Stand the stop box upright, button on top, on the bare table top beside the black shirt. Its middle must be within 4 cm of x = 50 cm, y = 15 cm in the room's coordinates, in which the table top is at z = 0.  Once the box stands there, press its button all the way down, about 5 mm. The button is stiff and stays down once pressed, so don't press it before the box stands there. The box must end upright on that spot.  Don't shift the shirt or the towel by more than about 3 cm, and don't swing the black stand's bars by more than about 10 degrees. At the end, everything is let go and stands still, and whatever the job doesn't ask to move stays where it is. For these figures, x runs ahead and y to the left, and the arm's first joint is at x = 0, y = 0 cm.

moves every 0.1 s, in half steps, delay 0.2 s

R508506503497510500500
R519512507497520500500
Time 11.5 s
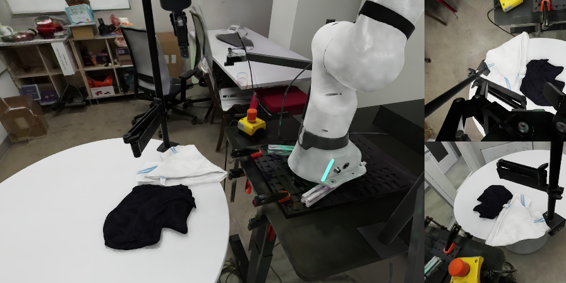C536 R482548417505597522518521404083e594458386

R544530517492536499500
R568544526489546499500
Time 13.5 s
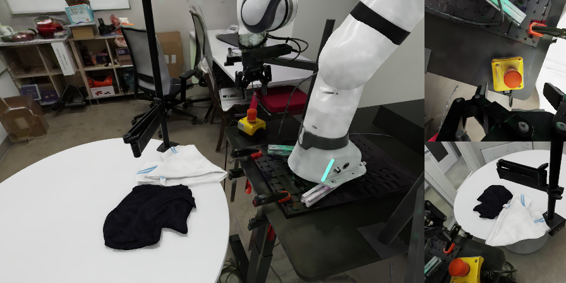C536 R541596440511598481413501451083e598459384

R498500504500506503500
R497500505500506503500
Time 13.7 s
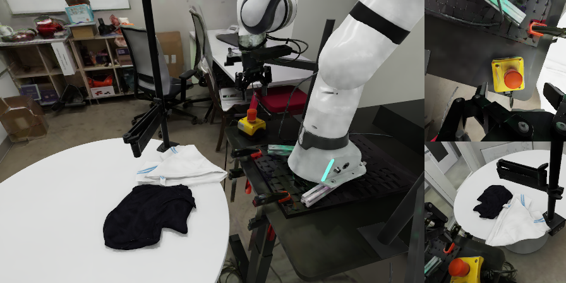C536 R541596440511598481413501451083e598459384

R500500506
R501500504
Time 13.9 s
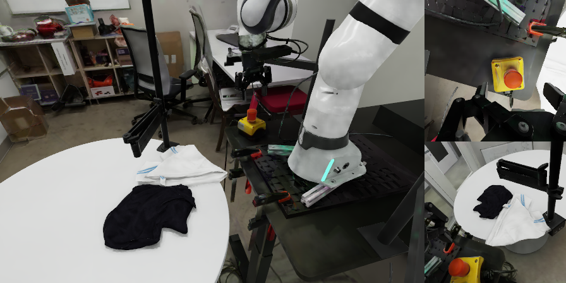C536 R540596440510598481412500452083e598459384

hold
hold
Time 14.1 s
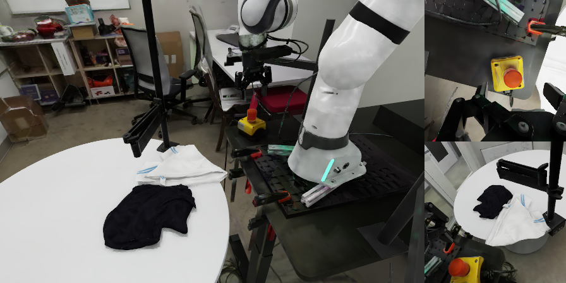C536 R540596440510598481412500453083e598459384

hold
hold
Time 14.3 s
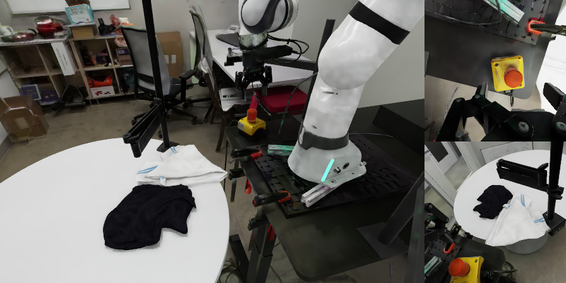C536 R540596440510598481411500454083e598459384

R499510498
R500520497
R500542494
R502564487
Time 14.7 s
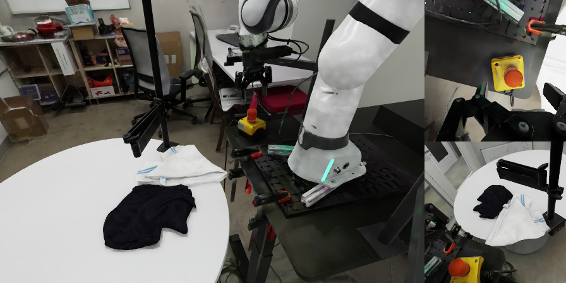C536 R540597441509598481411500454083e597459385

R503572482
R501574480
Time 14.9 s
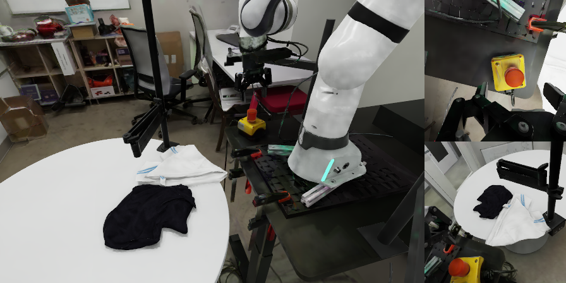C536 R540600441509598481411499455083e594458387

R501560483
R501546489499494498500
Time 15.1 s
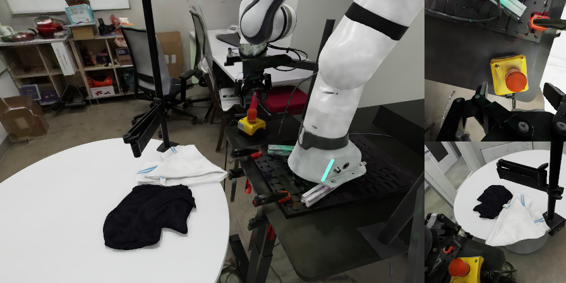C536 R541606439509598481410499455083e589457390

R501528492
R499514493
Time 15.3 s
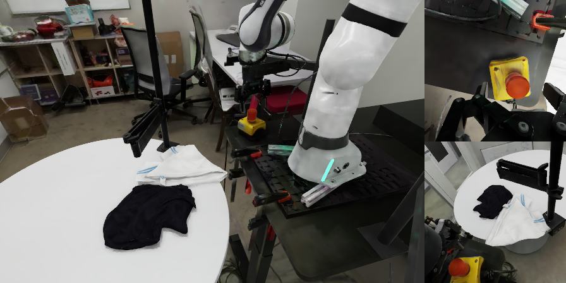C536 R541610439510598481411500455083e585457392

R496504493
R495500494
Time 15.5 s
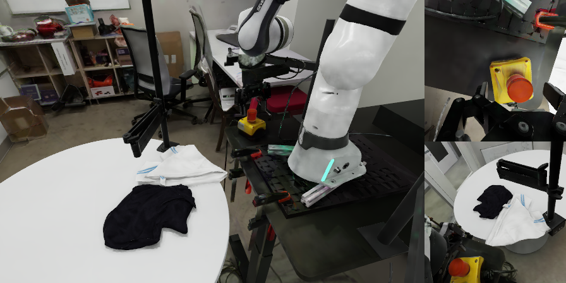C536 R541611439510598481411501455083e583457394

R495500494
R495500494
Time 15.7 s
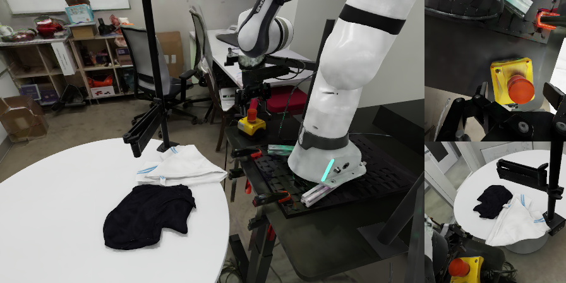C536 R541611439511598481411501455083e582457394

R495500494
R496498495
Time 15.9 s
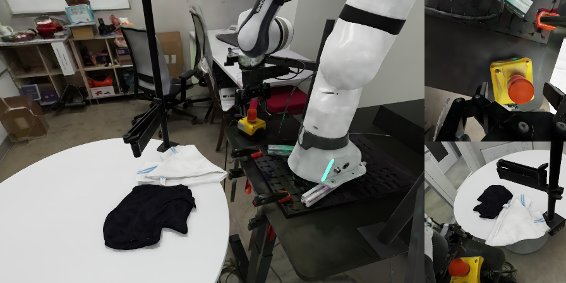C536 R541611439510598481411501454083e582457394

R499498496
hold
